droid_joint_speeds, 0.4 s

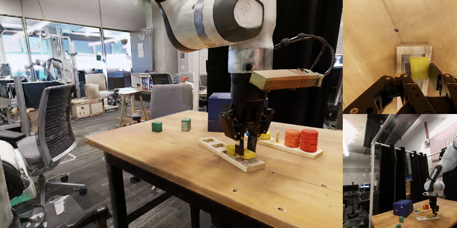R joints -8 2 0 -140 0 142 -80, 479 -63 43, 0 -1 -100, -95 31 0, 27. Camera 59 -307 224, 63 75 -21, 76 -65 -3

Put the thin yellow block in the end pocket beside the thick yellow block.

[0.00, 0.01, 0.00, 0.00, 0.00, 0.01, 0.00, 1.00]
